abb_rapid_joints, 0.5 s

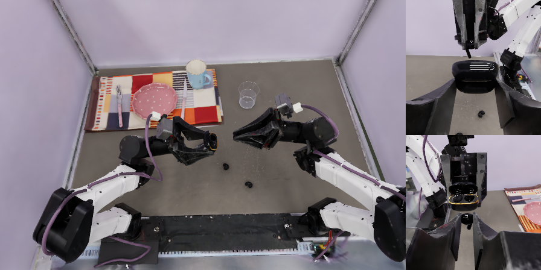R joints 26 61 30 58 -60 28, 185 -45 314, 2 97 23, 100 0 -9, 17. L joints -29 64 23 70 58 -26, 174 39 288, 1 -97 25, -100 -1 2, 54. Camera -179 29 951, 50 3 -87, -1 -100 -5
T_ROB_R: MoveAbsJ [25.9,61.2,29.9,58.2,-60.0,27.7], vmax, fine, tool0;
T_ROB_R: g_MoveTo 17.0;
T_ROB_L: MoveAbsJ [-29.2,64.3,23.0,69.8,57.5,-25.6], vmax, fine, tool0;
T_ROB_L: g_MoveTo 53.7;

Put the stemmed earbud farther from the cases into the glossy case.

T_ROB_R: MoveAbsJ [26.4,61.0,31.4,59.6,-60.0,26.3], vmax, fine, tool0;
T_ROB_R: g_MoveTo 11.4;
T_ROB_L: g_MoveTo 12.9;
